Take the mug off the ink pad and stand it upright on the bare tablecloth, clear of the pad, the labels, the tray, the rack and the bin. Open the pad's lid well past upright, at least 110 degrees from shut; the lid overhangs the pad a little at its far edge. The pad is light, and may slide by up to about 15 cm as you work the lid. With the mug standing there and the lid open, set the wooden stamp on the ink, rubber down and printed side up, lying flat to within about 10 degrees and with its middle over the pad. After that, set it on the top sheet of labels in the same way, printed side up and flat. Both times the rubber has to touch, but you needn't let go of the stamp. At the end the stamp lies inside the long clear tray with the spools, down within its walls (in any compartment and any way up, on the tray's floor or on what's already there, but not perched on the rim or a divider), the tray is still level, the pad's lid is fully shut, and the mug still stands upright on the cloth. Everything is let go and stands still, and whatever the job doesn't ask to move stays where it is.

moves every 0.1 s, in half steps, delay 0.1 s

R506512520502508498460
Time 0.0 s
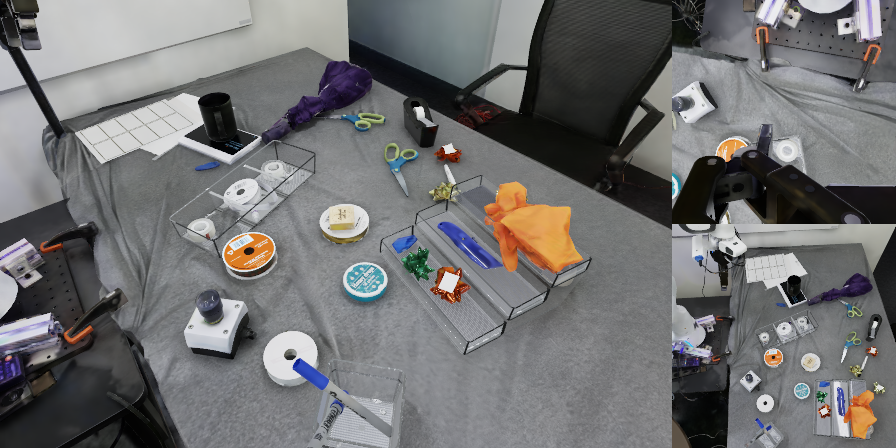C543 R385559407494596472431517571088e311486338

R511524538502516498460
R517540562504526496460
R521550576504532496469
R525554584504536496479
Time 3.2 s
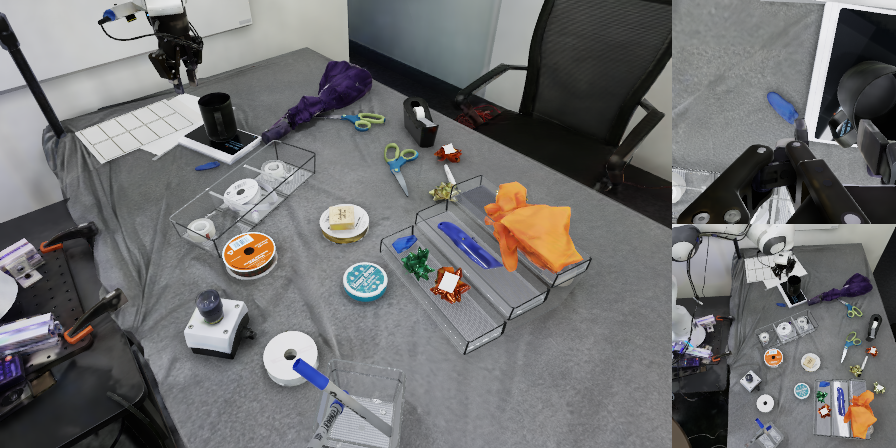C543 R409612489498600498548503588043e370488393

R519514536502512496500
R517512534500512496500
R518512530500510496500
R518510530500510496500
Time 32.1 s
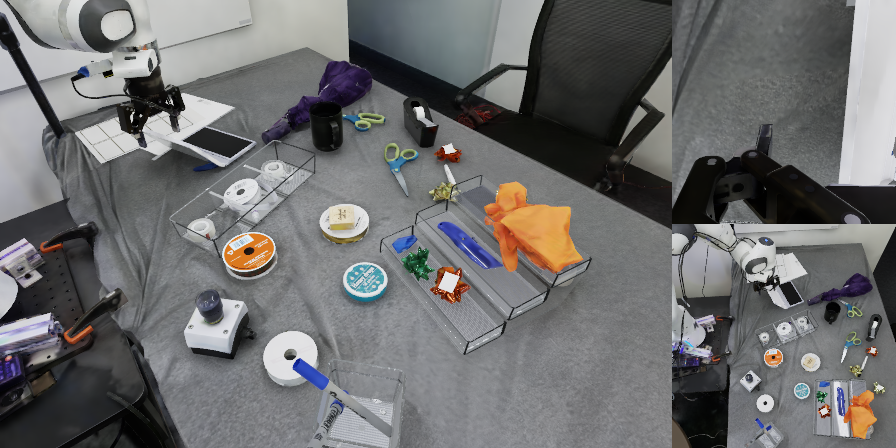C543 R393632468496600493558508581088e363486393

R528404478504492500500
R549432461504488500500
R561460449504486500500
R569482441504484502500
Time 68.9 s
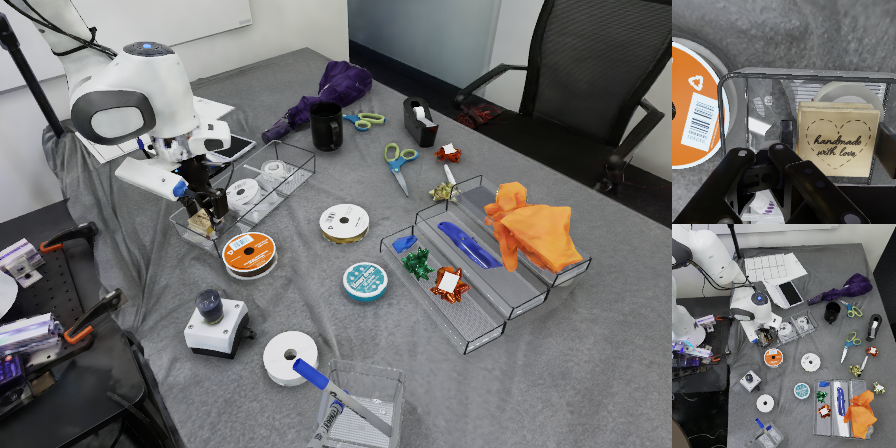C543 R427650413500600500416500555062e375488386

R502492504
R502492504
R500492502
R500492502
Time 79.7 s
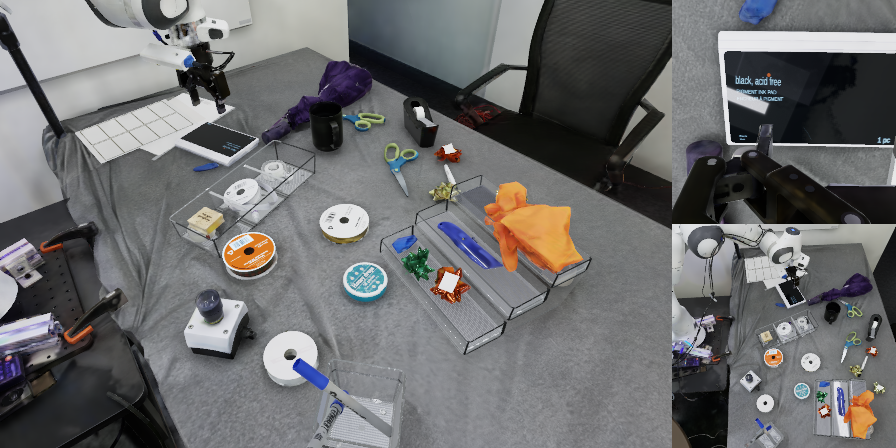C543 R414633502501600499418501557088e371502413

hold
hold
hold
hold
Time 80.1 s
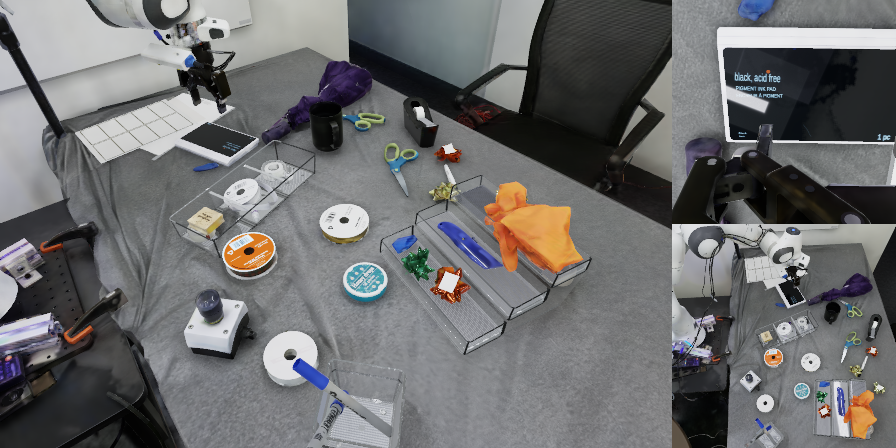C543 R415633502501600500418501557088e371503413

hold
hold
hold
hold
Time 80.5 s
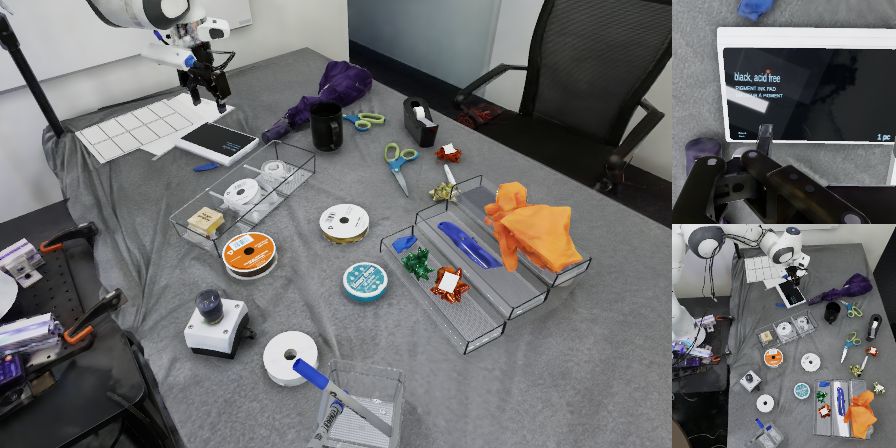C543 R415633502501600500418501557088e371503413

hold
hold
hold
hold
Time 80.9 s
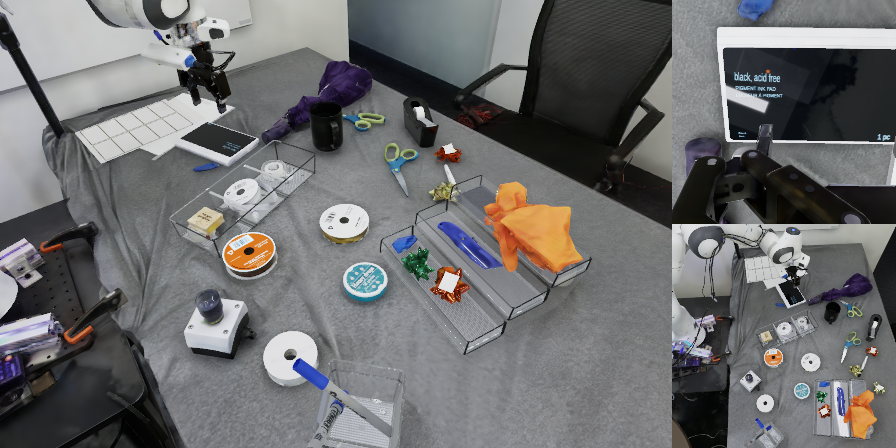C543 R415633502501600500418501557088e371503413

hold
hold
hold
hold
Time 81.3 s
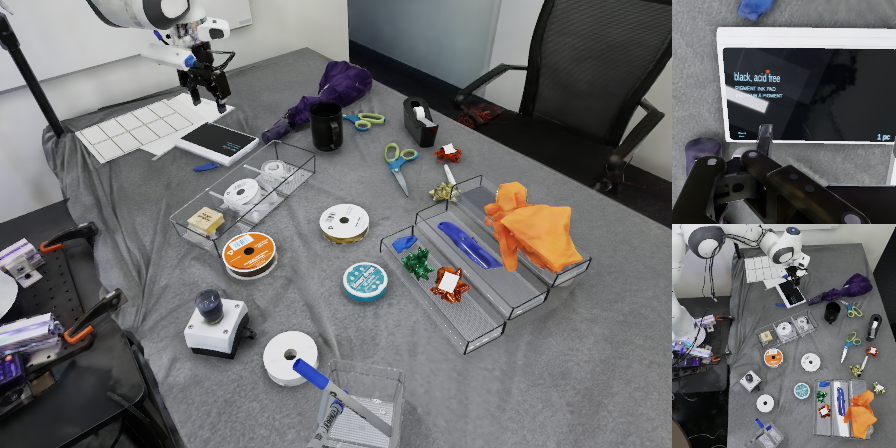C543 R415633502501600500418501557088e371503413

done
